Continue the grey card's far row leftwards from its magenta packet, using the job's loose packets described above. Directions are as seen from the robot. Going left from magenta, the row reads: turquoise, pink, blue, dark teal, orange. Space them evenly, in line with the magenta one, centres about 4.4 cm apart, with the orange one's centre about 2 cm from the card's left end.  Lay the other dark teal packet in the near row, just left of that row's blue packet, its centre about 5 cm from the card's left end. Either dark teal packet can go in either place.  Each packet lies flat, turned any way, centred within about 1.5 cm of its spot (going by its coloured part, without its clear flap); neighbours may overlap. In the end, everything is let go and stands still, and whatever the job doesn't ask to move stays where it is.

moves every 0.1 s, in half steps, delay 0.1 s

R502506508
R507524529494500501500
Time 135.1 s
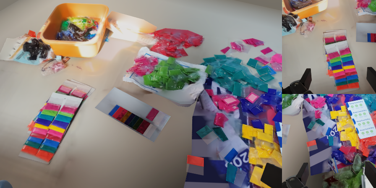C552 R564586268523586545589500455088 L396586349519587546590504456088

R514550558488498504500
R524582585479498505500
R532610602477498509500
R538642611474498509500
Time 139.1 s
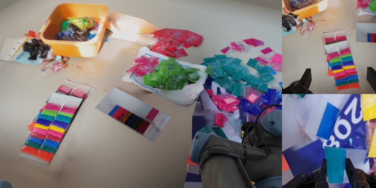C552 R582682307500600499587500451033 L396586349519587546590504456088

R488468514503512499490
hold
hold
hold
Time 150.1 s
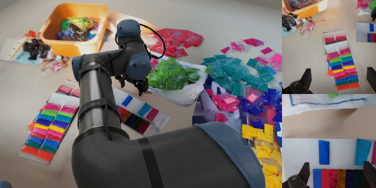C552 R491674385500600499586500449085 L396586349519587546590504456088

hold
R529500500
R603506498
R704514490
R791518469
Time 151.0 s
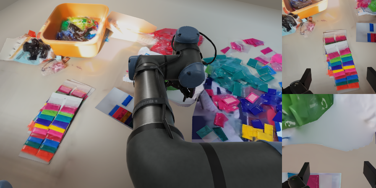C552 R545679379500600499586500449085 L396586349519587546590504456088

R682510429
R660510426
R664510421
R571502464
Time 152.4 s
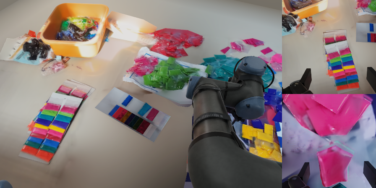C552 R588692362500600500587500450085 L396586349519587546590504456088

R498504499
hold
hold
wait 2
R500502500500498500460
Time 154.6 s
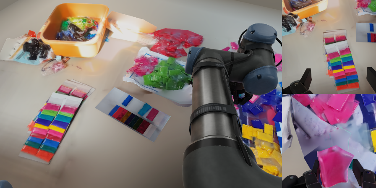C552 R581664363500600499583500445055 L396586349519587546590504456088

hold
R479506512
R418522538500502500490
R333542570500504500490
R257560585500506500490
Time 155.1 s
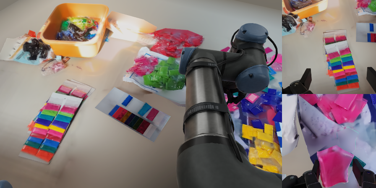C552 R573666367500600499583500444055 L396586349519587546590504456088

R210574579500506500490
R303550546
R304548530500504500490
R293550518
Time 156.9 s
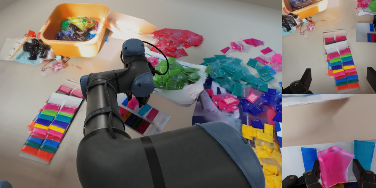C552 R495690381500600500580500440055 L396586349519587546590504456088

R502480501500506500512
R502458501500510500500
R523420491500526500490
R544396482502536501500
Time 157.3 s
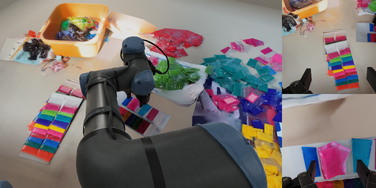C552 R495686381500600499577499437067 L396586349519587546590504456088

R539422486503528499500
R517466492500512500500
hold
hold
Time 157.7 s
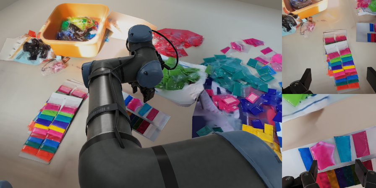C552 R500675379500600500568500426062 L396586349519587546590504456088

hold
hold
R545502492500502500500
R653510462500508500500
R775518410500516500500
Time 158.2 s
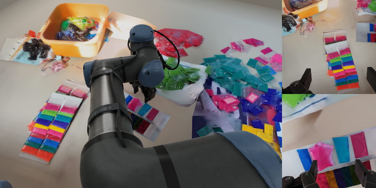C552 R505675378500600499567500426062 L396586349519587546590504456088

R715510424503514499500
R722512396503516499500
R712514379500514500500
R685512390500512500500
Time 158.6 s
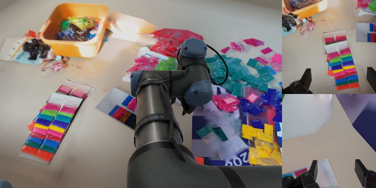C552 R547678361500600500559500420062 L396586349519587546590504456088

R597504433500506500500
R533500474
R525500481
hold
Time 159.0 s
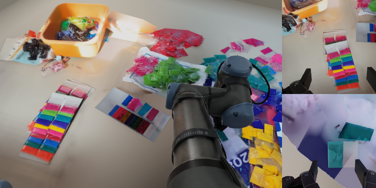C552 R567680349500600500556500417062 L396586349519587546590504456088

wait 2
R498524499
R497574493
R497596491
R498566492
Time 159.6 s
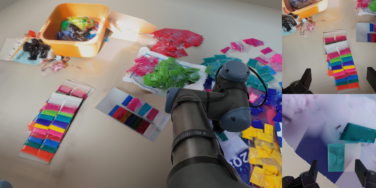C552 R567687348500600500556500417062 L396586349519587546590504456088

R499520497
hold
hold
hold
R498500499500500500460
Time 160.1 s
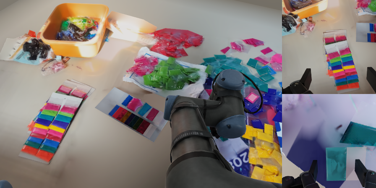C552 R567692348500600500556500417062 L396586349519587546590504456088

R500500500500500500460
R500500500500500500460
R499498502500500500460
R499498502500500500467
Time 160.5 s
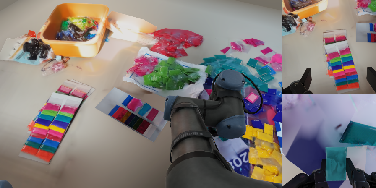C552 R567692347500600500556500417034 L396586349519587546590504456088

R499498502500500500467
R502472501500496500468
R500446500500490500490
R478410507500476500490
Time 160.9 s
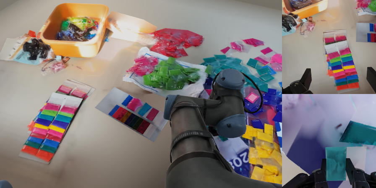C552 R567690347500600499557500418033 L396586349519587546590504456088

R454396514500464500490
R459426513502472501490
R483468508502488501490
hold
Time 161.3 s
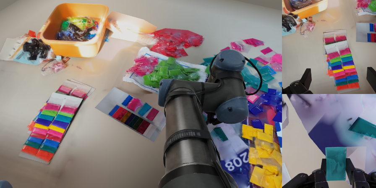C552 R561675349500600500570500429033 L396586349519587546590504456088

hold
hold
R479502512500498500490
R418508553500494500490
R327516600500486500490
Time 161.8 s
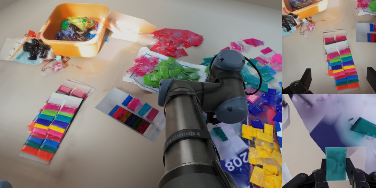C552 R559675351499600500570500429033 L396586349519587546590504456088

R240524627500482500490
R310518585498486499490
R281522575498486499490
R242526565500482500490
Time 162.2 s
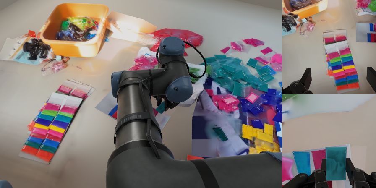C552 R522678369500600500576500436033 L396586349519587546590504456088

R270522553500484500490
R292522527500486500490
R311522513500488500490
R305522512500488500490
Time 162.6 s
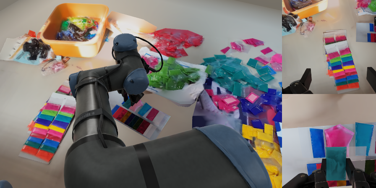C552 R482682378500600500582500443033 L396586349519587546590504456088

R412512500
R477504499
hold
hold
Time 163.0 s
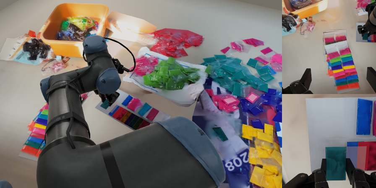C552 R464684378500600499584500446033 L396586349519587546590504456088

hold
R500514500
R500524500
R500534500
R498524499
R498516499
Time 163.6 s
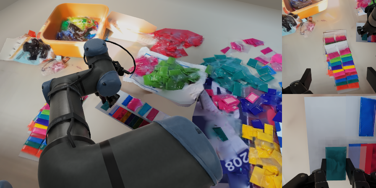C552 R464688379500600500584500446033 L396586349519587546590504456088

R499510497
R501508498500500500518
R501504498500500500518
R500480500500496500528
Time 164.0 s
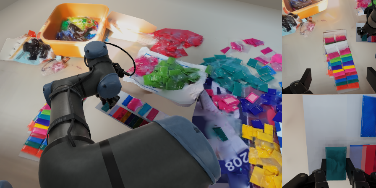C552 R464690378500600500584500446037 L396586349519587546590504456088

R500460500500490500520
R523422494500476500509
R547398488502464501500
R541424490502472501500
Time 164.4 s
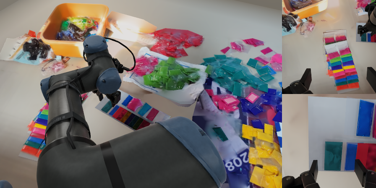C552 R466681378500600499589500454061 L396586349519587546590504456088

R518468495500488500500
hold
hold
hold
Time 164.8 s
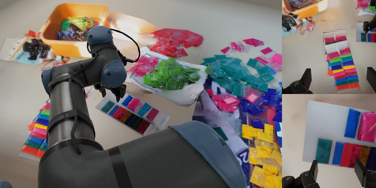C552 R470675377500600499593500462061 L396586349519587546590504456088

hold
R504500501
R523500501500496500500
R549500502500490500500
R581502502500486500500
R603500503500482500500
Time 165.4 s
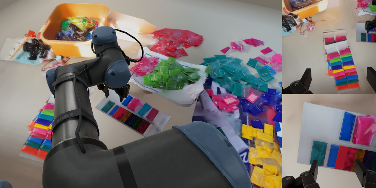C552 R475675377500600499594500466061 L396586349519587546590504456088

R622502499500478500500
R640502494500474500500
R654504487502472501500
R666504481502472501500
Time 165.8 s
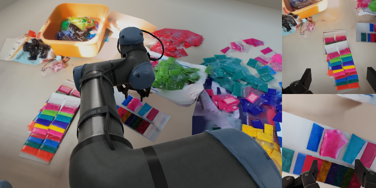C552 R498676377500600499598500480061 L396586349519587546590504456088

R670504471500470500500
R673502464500468500500
R674504455500466500500
R672504448500466500500
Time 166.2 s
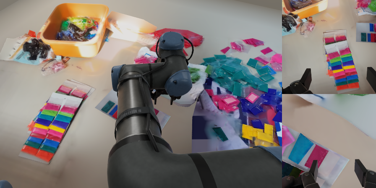C552 R529677371500600499600500499061 L396586349519587546590504456088

R662504441500468500500
R655504437500468500500
R642504435502470501500
R627504435502472501500
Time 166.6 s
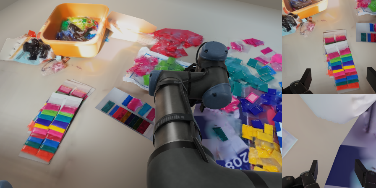C552 R558678361500600499598500520061 L396586349519587546590504456088

R611502438500476500500
R596502442500480500500
R577500451500484500500
R558500462500488500500
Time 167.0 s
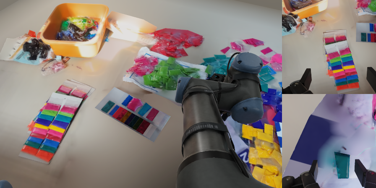C552 R577679350500600499594500534061 L396586349519587546590504456088

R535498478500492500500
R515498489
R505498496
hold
